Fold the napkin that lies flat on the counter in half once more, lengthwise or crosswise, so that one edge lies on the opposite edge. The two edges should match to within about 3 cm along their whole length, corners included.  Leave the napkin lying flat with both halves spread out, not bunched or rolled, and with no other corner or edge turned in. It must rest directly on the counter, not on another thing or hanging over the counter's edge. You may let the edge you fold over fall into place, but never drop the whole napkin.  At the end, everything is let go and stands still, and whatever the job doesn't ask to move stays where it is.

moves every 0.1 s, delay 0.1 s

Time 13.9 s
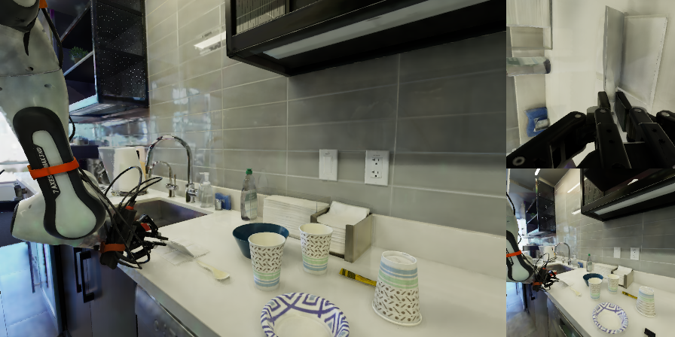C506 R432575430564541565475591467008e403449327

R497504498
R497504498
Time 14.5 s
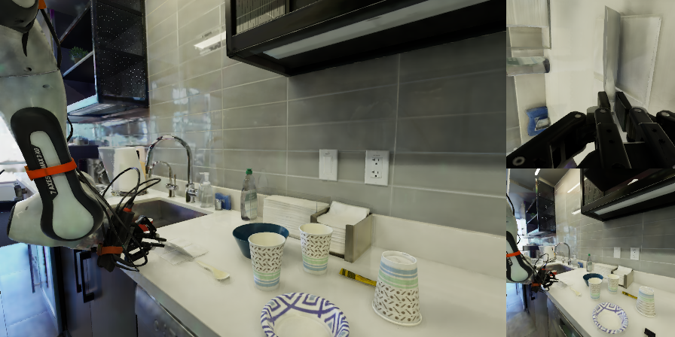C506 R431576430564541565474591468008e403449327

R502502501
R502501501
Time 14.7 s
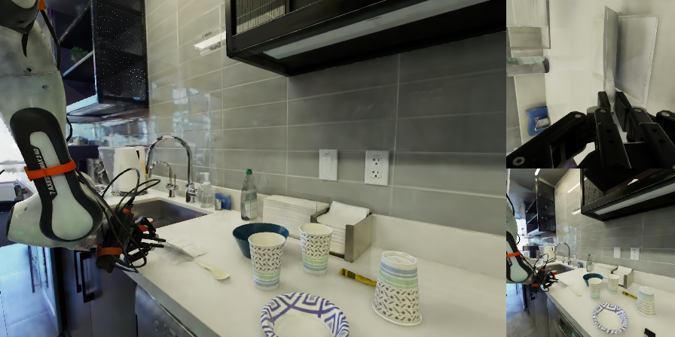C506 R431576429564541565474591469008e402449327

R502500501
hold
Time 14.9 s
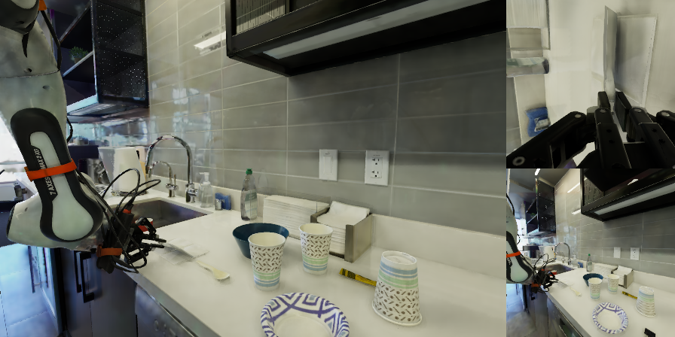C506 R431577429564541565474591469008e402449327

hold
hold
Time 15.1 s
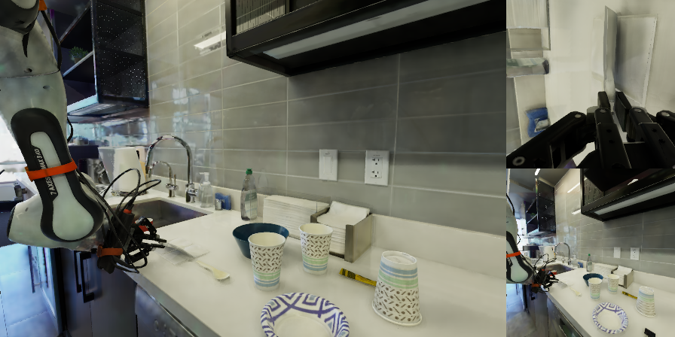C506 R432577429564541565474591469008e402449327

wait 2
R500500501500500500517
R500500501500500500517
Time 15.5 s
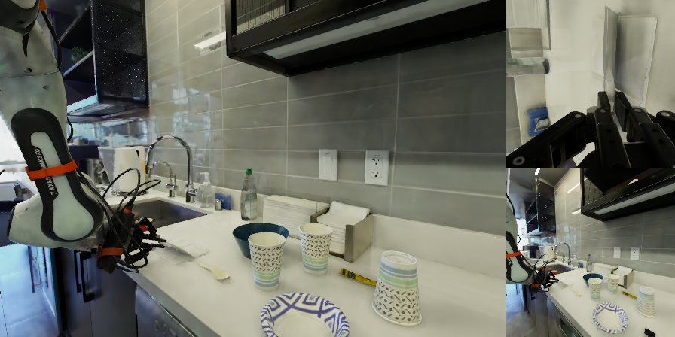C506 R432577429564541565474591469008e402449327

R500500501500500500517
R500500501500500500508
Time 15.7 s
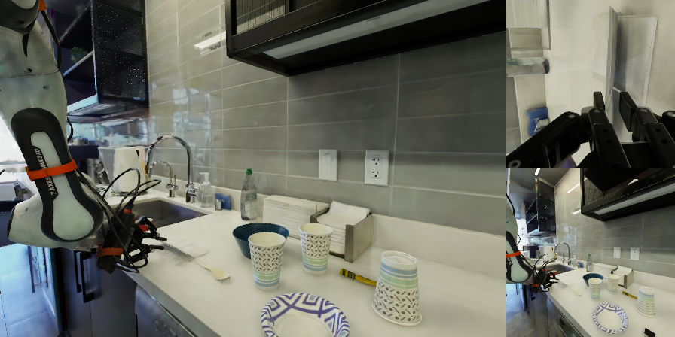C506 R432577429564541565474591469021e402449327

hold
hold
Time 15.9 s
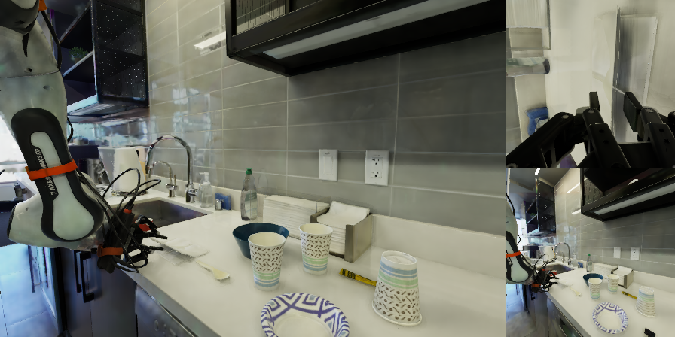C506 R432576429564541565474591469025e402449327

hold
hold
